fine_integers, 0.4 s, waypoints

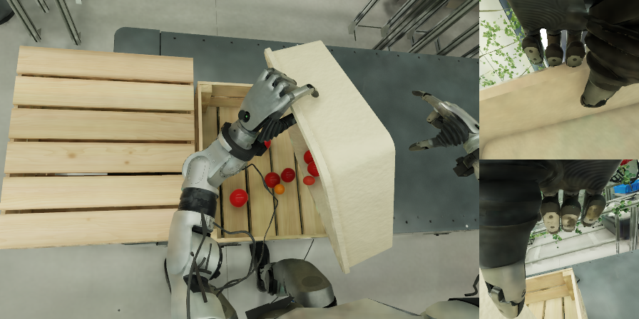R 318 -347 472, 19 32 -93, -97 19 -13, 93, tips -19 -53 135, -20 -170 126, 3 -89 86, 15 -87 85, 32 -94 83. L 351 -74 581, -1 -100 4, 46 3 89, 16, tips 0 84 132, 0 114 133, 9 87 86, 22 90 85, 37 96 78. Camera 176 181 1019, 21 -26 -94, -20 -96 22
31841,-34738,47198,-17881,21205,1765,9300,-1869,-5310,13483,-1978,-16971,12550,287,-8869,8610,1537,-8734,8509,3239,-9387,8307,35111,-7435,58069,15023,3583,-3907,1615,44,8364,13223,22,11384,13317,860,8731,8588,2223,9021,8480,3745,9582,7803

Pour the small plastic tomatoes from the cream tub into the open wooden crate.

31845,-34713,47197,-17886,21203,1767,9300,-1869,-5310,13483,-1978,-16971,12550,287,-8869,8610,1537,-8734,8509,3239,-9387,8306,34520,-6915,58490,14270,3310,-3973,0,43,8354,13227,21,11389,13319,862,8731,8591,2223,9021,8480,3745,9582,7803
